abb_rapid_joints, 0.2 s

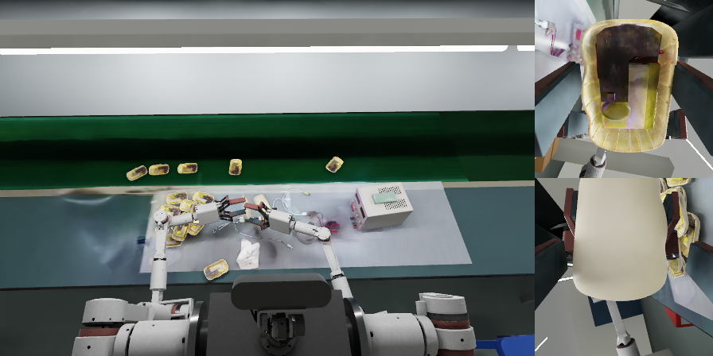R joints 108 -97 -100 -75 72 57 23, 503 84 187, 39 90 -18, -25 -8 -96, 78. L joints -98 -96 86 -87 -82 80 -20, 535 92 181, 23 -97 0, 25 6 97, 60. Camera -82 35 1338, 54 -3 -84, -3 -100 2
T_ROB_R: MoveAbsJ [108.1,-96.9,-100.2,-74.7,71.6,56.5,23.0], vmax, fine, tool0;
T_ROB_R: g_MoveTo 77.8;
T_ROB_L: MoveAbsJ [-97.8,-96.3,86.2,-87.4,-82.3,80.3,-20.0], vmax, fine, tool0;
T_ROB_L: g_MoveTo 59.6;

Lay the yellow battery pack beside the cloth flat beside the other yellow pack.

T_ROB_R: MoveAbsJ [108.2,-96.9,-100.2,-74.7,71.6,56.5,23.0], vmax, fine, tool0;
T_ROB_R: g_MoveTo 39.6;
T_ROB_L: MoveAbsJ [-97.4,-96.2,86.6,-87.5,-82.5,80.1,-20.3], vmax, fine, tool0;
T_ROB_L: g_MoveTo 40.1;
